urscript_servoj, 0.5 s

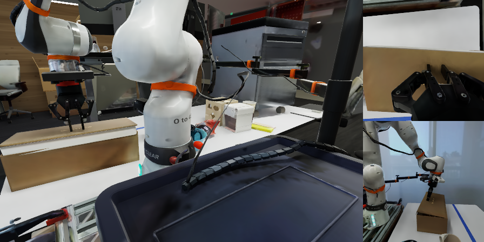R joints 30 -3 -7 -148 7 132 23, 337 166 158, -26 0 -97, 9 100 -2, 33. Camera -372 213 376, 79 -54 -31, -56 -83 0
servoj([0.5302, -0.0549, -0.1274, -2.5815, 0.1230, 2.2982, 0.3937])
rq_move(162)

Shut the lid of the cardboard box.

servoj([0.5321, 0.0110, -0.1243, -2.5625, 0.1649, 2.3530, 0.3697])
